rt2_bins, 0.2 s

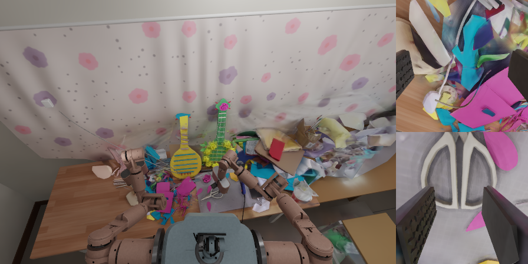R 423 -98 62, 1 -1 -100, 90 44 0, 37. L 434 411 133, 4 -2 -100, 68 -74 4, 82. Camera -90 38 1279, 64 1 -77, 2 -100 0

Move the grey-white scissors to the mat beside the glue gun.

0 129 128 120 128 128 128 140 128 128 128 128 128 128 0
